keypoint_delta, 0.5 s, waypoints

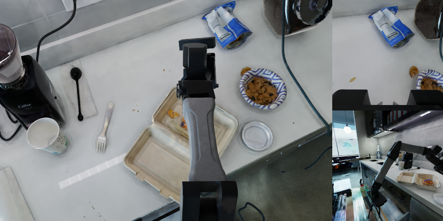R 134 690 418, 36 61 71, 92 -34 -18, 18. Camera 776, 0 91 41, 100 0 0

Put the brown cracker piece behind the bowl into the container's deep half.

R495544559626429463594433426
